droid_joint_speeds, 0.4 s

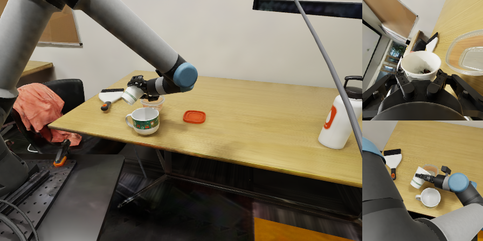R joints -242 -51 94 -73 -40 -93, 505 -267 152, 43 84 -32, 28 -47 -84, 77. Camera -357 -517 518, 85 4 -52, 4 -100 0

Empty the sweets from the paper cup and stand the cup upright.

[0.00, -0.01, 0.01, -0.02, 0.00, 0.00, 0.09]
